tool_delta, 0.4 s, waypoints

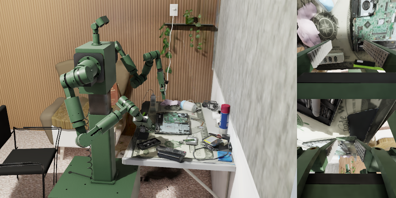R 2 812 1648, 23 67 71, -95 0 31, 48. L 124 740 2068, 17 98 -1, -11 0 -99, 81. Camera 874, 0 34 94, 100 0 0

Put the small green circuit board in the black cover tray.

R515525494491500492494 L500500500500500500502
